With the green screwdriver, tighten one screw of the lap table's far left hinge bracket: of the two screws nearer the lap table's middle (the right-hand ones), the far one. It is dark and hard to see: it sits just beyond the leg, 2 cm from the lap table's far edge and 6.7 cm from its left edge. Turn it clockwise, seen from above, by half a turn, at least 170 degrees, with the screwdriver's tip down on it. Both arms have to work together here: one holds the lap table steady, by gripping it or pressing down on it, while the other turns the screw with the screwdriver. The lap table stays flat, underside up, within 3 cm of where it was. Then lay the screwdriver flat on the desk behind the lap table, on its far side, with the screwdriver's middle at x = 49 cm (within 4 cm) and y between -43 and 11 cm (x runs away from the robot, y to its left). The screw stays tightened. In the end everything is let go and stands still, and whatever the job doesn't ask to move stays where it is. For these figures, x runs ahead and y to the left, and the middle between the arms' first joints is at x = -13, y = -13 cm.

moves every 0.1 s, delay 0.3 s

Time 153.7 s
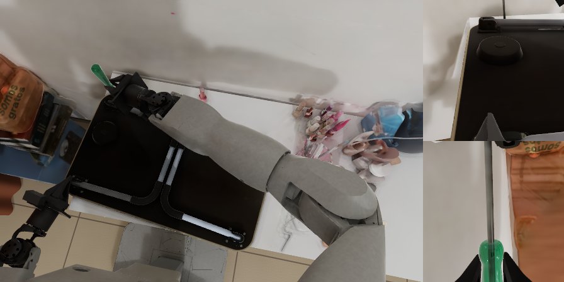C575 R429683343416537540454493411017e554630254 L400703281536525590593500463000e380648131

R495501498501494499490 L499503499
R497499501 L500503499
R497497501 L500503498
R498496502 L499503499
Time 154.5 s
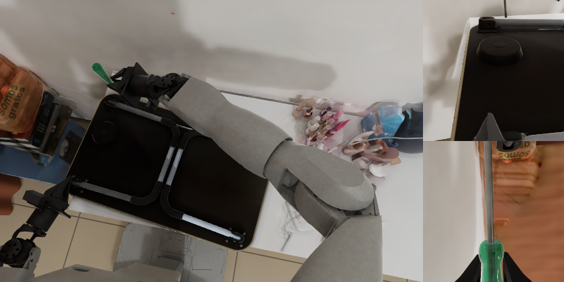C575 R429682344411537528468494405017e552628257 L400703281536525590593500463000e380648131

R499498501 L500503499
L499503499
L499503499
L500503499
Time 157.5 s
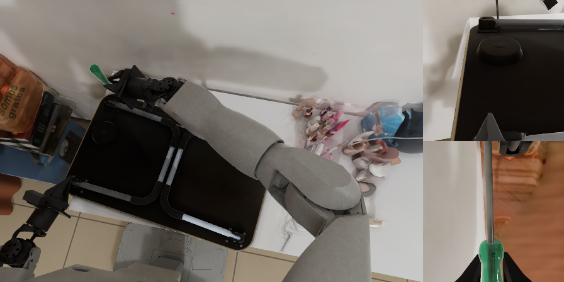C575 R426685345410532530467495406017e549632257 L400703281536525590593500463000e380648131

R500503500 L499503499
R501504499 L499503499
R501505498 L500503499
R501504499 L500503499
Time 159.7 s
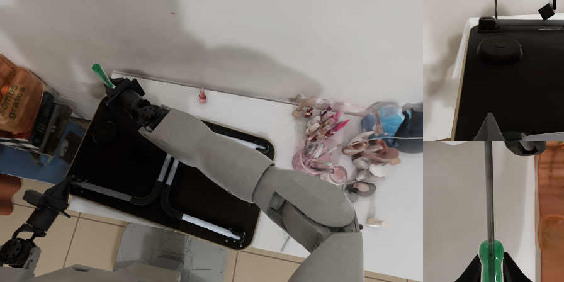C575 R427686346437530572424496435017e547643247 L400703281536525590593500463000e380648131

R502506500499520499490e482511498 L500503498
R502506500498520499490e479509501 L499503499
R502505501498520500490 L499502499
R500504500499520501490 L499503499
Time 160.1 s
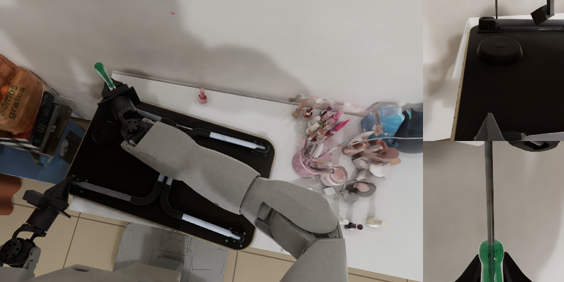C575 R428686347458529586410496457017e542648245 L400703281536525590593500463000e380648131

R501505499499520500490 L499503499
R501506499499520500490 L500502499
R501505499499520500490e469506503 L500503498
R500506499499519500490e468504506 L499503498
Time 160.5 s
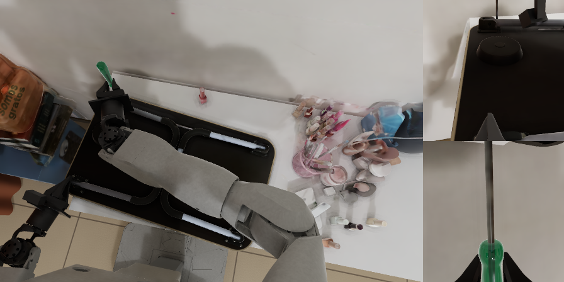C575 R429686347488530595401495489017e530653245 L400703281536525590593500463000e380648131

R500504500498519500490 L499502499
R500505500498520501490 L499502499
R500507499499520501490 L500502499
R500506499499519500490e463498506 L500502499
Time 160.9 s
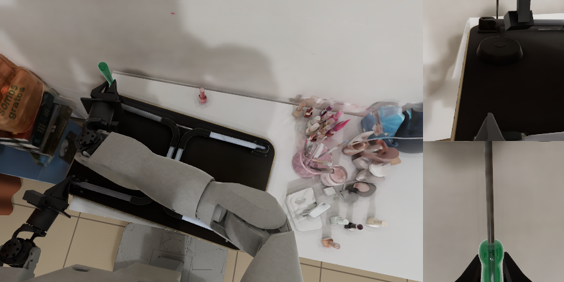C575 R430686347516530594402495518017e516655246 L400703281536525590593500463000e380648131

R501506499499519500490e464495508 L499502499
R501507500498520501490 L499503499
R500506500498512501490 L500503499
R498506500498503500490 L500502499
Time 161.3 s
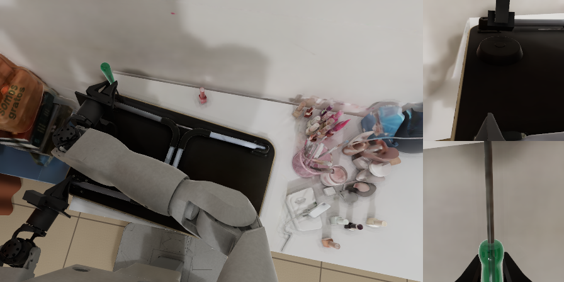C575 R431686347539530587410495542017e505656246 L400703281536525590593500463000e380648131

R499506500 L499503499
R499506500 L499503499
R500500500500500500490 L499503499
L500503498
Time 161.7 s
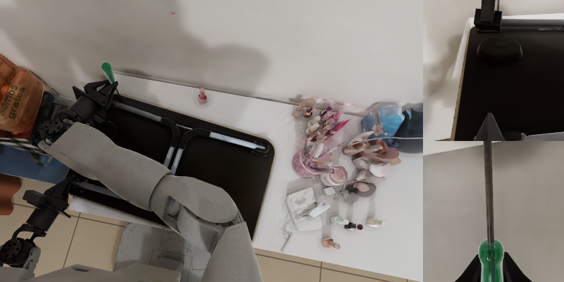C575 R432686347549530582415496553017e497655248 L400703281536525590593500463000e380648131

L500503498
L499503499
L499502499
L499503499
L499503499
L500503499
L500503498
L499503498
L499503499
L499502499
R501495501 L499503499
R501490503 L500503499
R504469503500491501490 L500502499
R505447503500481502490 L499503498
R533453500499483512490e577497496 L499503498
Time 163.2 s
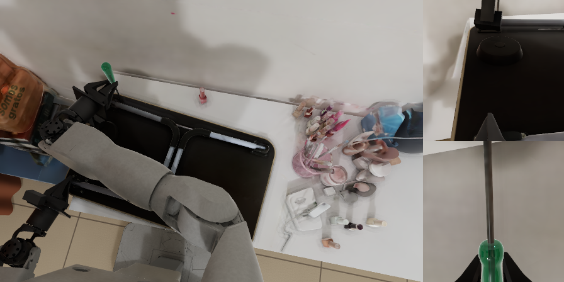C575 R432686347549531582415496552017e501654248 L400703281536525590593500463000e380648131

R562472497496489521490e588502479 L499503499
R580494491493497528490e587509463 L500502499
R588504485491502532490e585511451 L500503499
R569505484492503526490e565510457 L499503499
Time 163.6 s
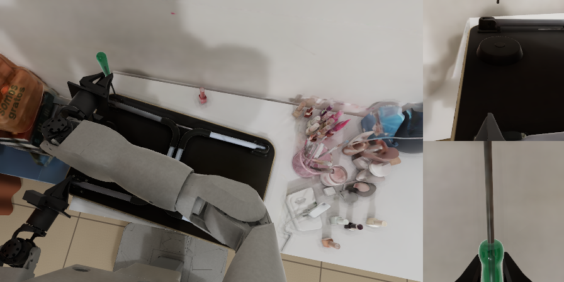C575 R437672348529537588408487536017e517654247 L400703281536525590593500463000e380648131

R571506483491509527490e553510456 L499503499
R573506485490516528490e543510457 L499503498
R567509486489520525490e527510463 L499503498
R553511486488520521490 L499503499
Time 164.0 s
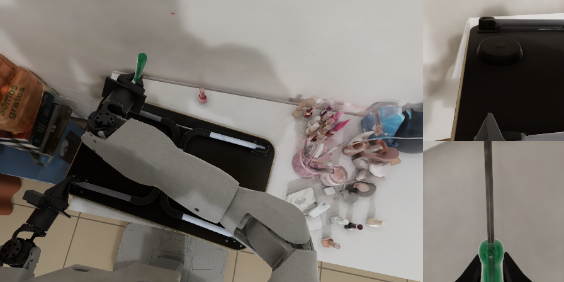C575 R462675343517557580421459546017e537657235 L400703281536525590593500463000e380648131

R541510487488520520490 L500502499
R537506489489520520490 L500502499
R541506490489521519490 L499502499
R541506490489522518490 L499502499
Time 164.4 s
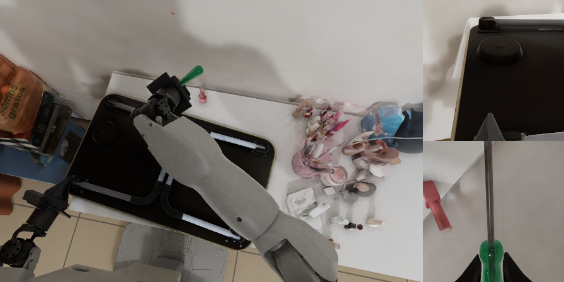C575 R485679339517576563455449573017e545660224 L400703281536525590593500463000e380648131

R541507490488522517490 L500503499
R540508491488522518490 L500502499
R540508492488522517490 L499502499
R538508492488522517490 L499503499
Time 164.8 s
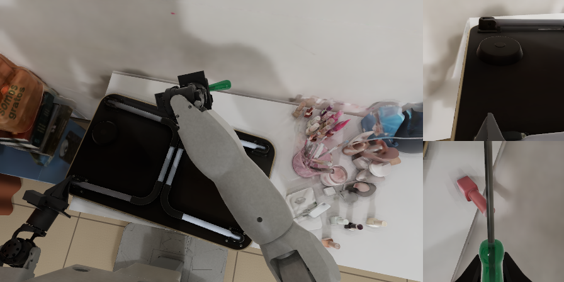C575 R501681335511589545496456589017e545662220 L400703281536525590593500463000e380648131

R537507492487523517490e507497499 L500503499
R538507492487523516490e510495501 L500503499
R538512493487522515490 L499503498
R542515496488523515490 L499503498
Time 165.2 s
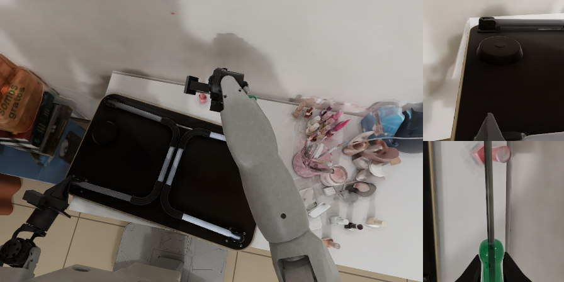C575 R515684332499596528532474591017e546662218 L400703281536525590593500463000e380648131

R527533497492514510490 L499503499
R511549498495506505490 L500502499
R496552496497501502490 L500502499
R491544497e485509494 L499503498
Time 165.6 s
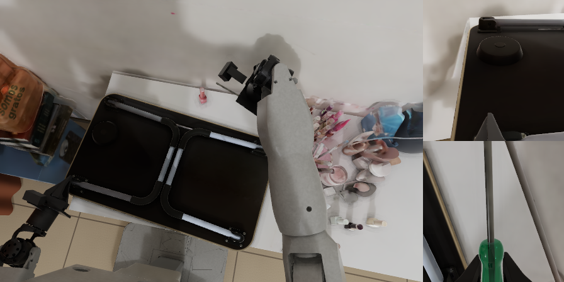C575 R532692331486598515561496579017e546663217 L400703281536525590593500463000e380648131

R496529500e491505497 L499503499
R500519501 L499502499
R503511502 L499502499
R501508501 L500503499
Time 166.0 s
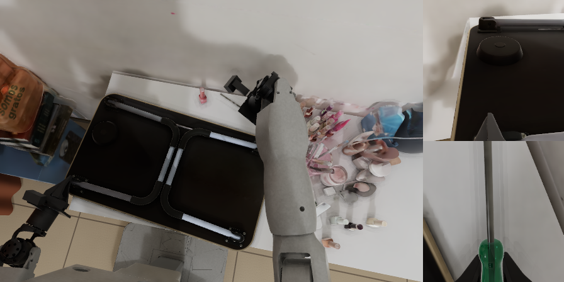C575 R528710329483598512561501580017e542665215 L400703281536525590593500463000e380648131

R500505501 L500503499
R499504501 L499503499
R500503500 L499503498
R500502500 L500503498
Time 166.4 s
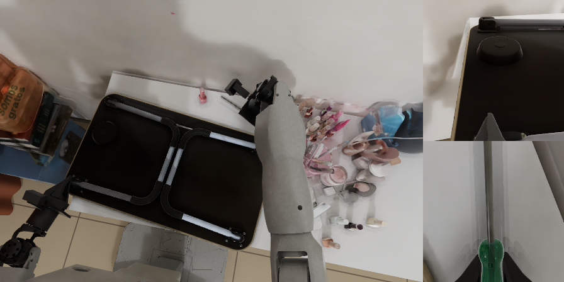C575 R530713330484598513561499579017e541666215 L400703281536525590593500463000e380648131

L499503499
L499502499
L499502499
L500503499
L500502499
L499503499
L499503499
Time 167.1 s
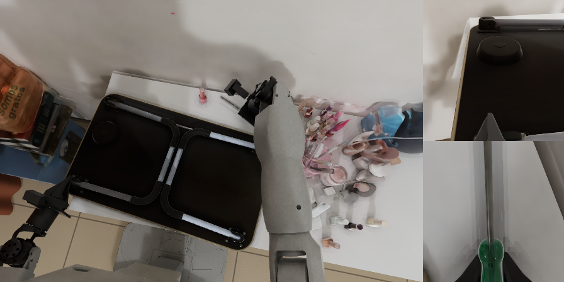C575 R530713330483598513561499579017e540666215 L400703281536525590593500463000e380648131

L500503499
R500501500500500500517 L499503498
R500501500500500500517 L499503498
R500500500500500500515 L499503499
L500502499
R500498501 L500503499
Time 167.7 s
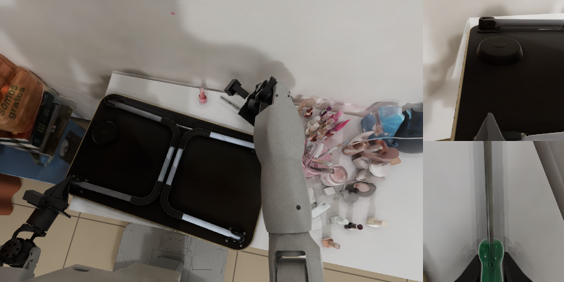C575 R530714330483598513561499579030e540666215 L400703281536525590593500463000e380648131

R501498501 L499503499
R501498501 L499503498
R501493501 L499497498
R500488501 L499491499
R500472501500500500507 L499480496
R501459501500500500507 L498470492
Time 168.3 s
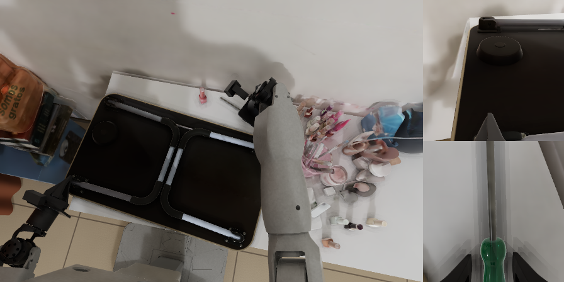C575 R530714330483598513561500580032e540666215 L400703281536526590593500463000e380648131

R502450506 L495468488
R502449508 L494471485
R500461506 L496478486
R499472505 L497483488e508488487
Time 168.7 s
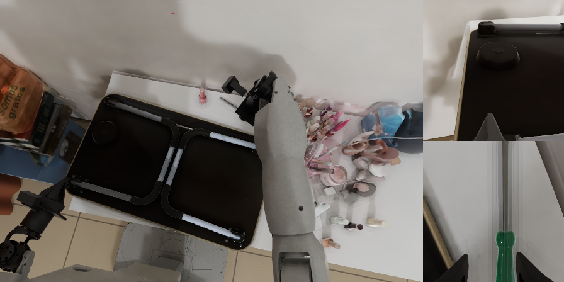C575 R528698330482598512560502580038e544664217 L399695278536527589593500463000e379643126

R500486503 L498489494e509494493
R501495501e507496501 L499493499
Re506497500 L501494501
L502494502
